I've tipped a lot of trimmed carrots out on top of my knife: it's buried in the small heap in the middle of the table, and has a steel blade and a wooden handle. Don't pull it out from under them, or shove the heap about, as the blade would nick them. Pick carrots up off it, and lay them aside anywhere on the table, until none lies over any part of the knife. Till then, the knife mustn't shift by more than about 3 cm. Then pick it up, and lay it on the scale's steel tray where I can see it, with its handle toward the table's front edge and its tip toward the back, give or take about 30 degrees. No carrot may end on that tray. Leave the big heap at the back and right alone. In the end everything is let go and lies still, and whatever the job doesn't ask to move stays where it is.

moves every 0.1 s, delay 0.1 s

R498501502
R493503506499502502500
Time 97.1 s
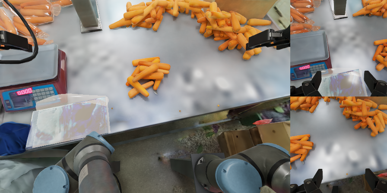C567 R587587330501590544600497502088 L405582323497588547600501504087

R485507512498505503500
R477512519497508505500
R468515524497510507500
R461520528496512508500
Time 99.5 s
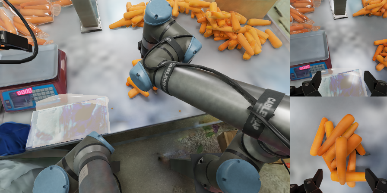C567 R503646355496599514557514419088 L405582323497588547600501504087

hold
R499506502500500500474
R498512502500499501474
R498516503499499501474
R499516502499499501489
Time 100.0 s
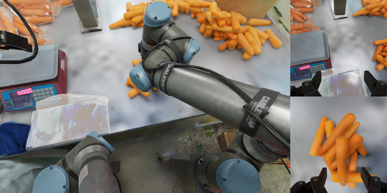C567 R502649355495599514557514419067 L405582323497588547600501504087

R499516503
R498517503
R498517503499499501500
R499514502
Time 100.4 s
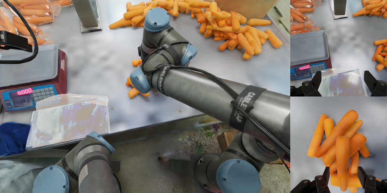C567 R501655356494599513558514420061 L405582323497588547600501504087

R500514502
R500515502
R499517502
R499517502
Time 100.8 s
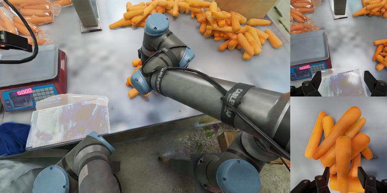C567 R501660357494599512558514420061 L405582323497588547600501504087

R499517502
R499517502
R500517502
R500512502
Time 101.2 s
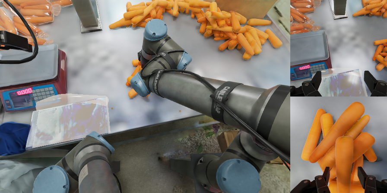C567 R500666358494599512558514420061 L405582323497588547600501504087

R500507501
R500504501
R500503501500500500460
R500502500500500500460
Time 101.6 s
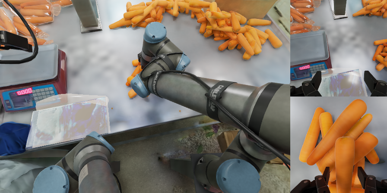C567 R500668358494599512558514420061 L405582323497588547600501504087

R500500500500500500460
R500500500500500500460
R500500500500500500465
R500500500500500500465
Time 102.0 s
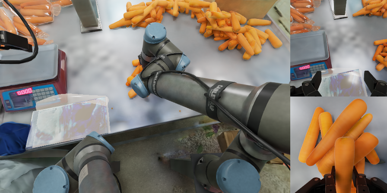C567 R500669358494599512558514420035 L405582323497588547600501504087

R500500500500500500465
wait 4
R500491500
R500482500
R500458500
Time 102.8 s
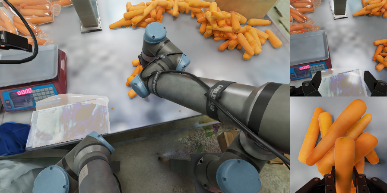C567 R501667358494599512558513420035 L405582323497588547600501504087

R500442501
R508432500500492500490
R518435499500484499490
R524450498500477498490
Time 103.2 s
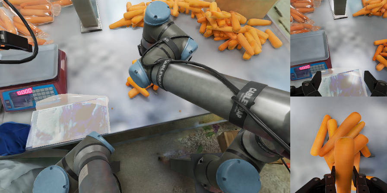C567 R502648358494599511563513423035 L405582323497588547600501504087

R522463498500477497490
R513483499499485498490
R506491500500494499490
hold
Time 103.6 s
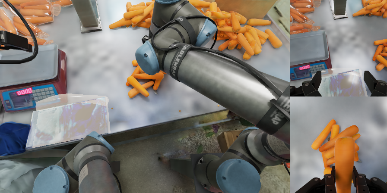C567 R509636357494599509579510440035 L405582323497588547600501504087

hold
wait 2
R501502500
R506507501500497500490
R513514503500493499490
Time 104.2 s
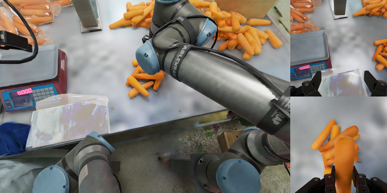C567 R509636357494599510579511440035 L405582323497588547600501504087

R521521505500489498490
R526528505500486497490
R532534505500483497490
R537538504499481496490
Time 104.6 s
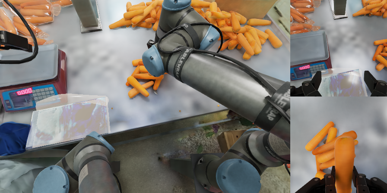C567 R517644359495599509587509452035 L405582323497588547600501504087

R541540502499479496490
R543541500499478496490
R544541497499478497490
R544540495499478497490
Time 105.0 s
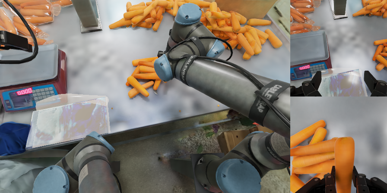C567 R531658359497600507597504476035 L405582323497588547600501504087

R544538492499478497490
R541535491499479498490
R538532490498481498490
R533528489498484499490
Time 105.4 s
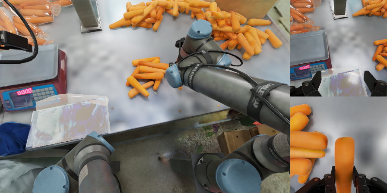C567 R546671356499600506600501503035 L405582323497588547600501504087

R527522490499487499490
R521517492499490499490
R512510495499494499490
R506505497
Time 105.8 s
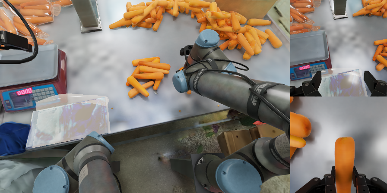C567 R555678353499600504598500519035 L405582323497588547600501504087

R502502499
hold
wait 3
R501506500
R501512500
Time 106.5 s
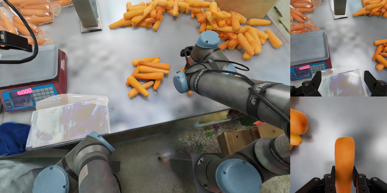C567 R556679352499600503598500520035 L405582323497588547600501504087

R501517500
R500516500
R500511500500499500529
R500506499500499500529
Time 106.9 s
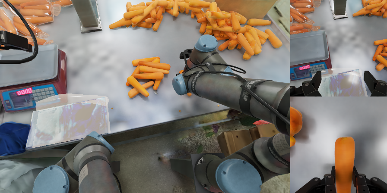C567 R556685352499600503598500520035 L405582323497588547600501504087

R500500500500500500529
R500496500500500500523
R500477500500500500511
R500459500
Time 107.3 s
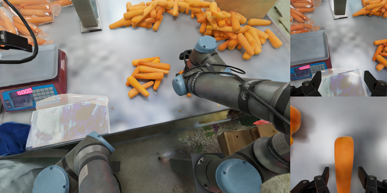C567 R556685352499600503598500521064 L405582323497588547600501504087

R490442499499493499500
R481439498498485499500
R477451498497481498500
R481467498498483499500
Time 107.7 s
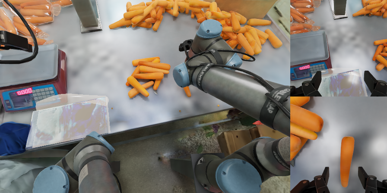C567 R553666351500600501595499532064 L405582323497588547600501504087

R489486498498490499500
R495493499500496500500
hold
hold
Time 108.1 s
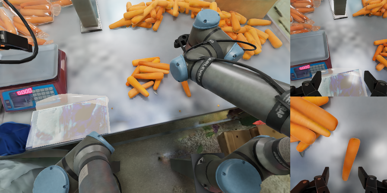C567 R549660351501600499590499543064 L405582323497588547600501504087

R486500501499498500500
R451500503499493500500
R405502501497487499500
R370504491497483499500
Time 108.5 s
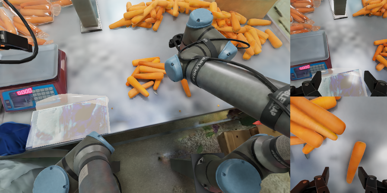C567 R539660352501600499588499547064 L405582323497588547600501504087

R359507477496482498500
R374508467497484498500
R413507471498488498500
R459504484499494499500
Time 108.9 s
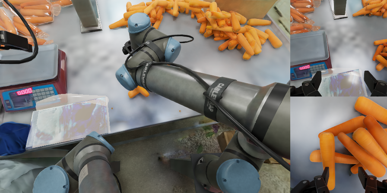C567 R493662345504600495576500564064 L405582323497588547600501504087

R490501496
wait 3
R501506500
R501512499
R502517499
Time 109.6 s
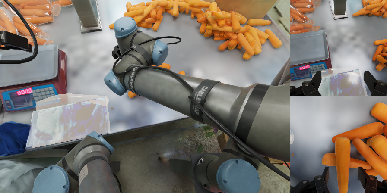C567 R486664343505600495574500567064 L405582323497588547600501504087

R502517499
R502517499
R501517499
R501517499
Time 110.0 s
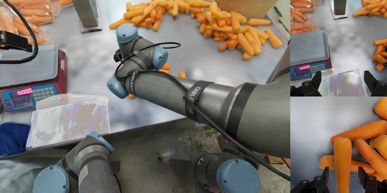C567 R487670342505600495574500567064 L405582323497588547600501504087

R501517498
R501517498
R501514499
R500509499
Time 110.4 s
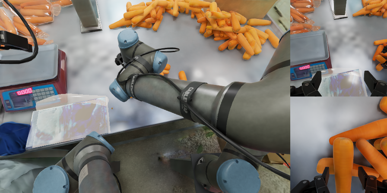C567 R487675342505600495574500567064 L405582323497588547600501504087

R500505499
R500503499500501501460
R500502499500500501460
R500501499500500500460
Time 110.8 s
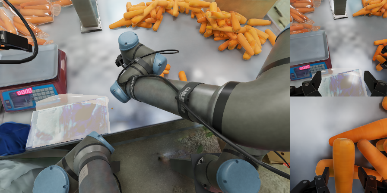C567 R487677342504600495575500567056 L405582323497588547600501504087

R502500500501500499460
R501500500501500499460
R501500500500500500460
R501500500500500500460
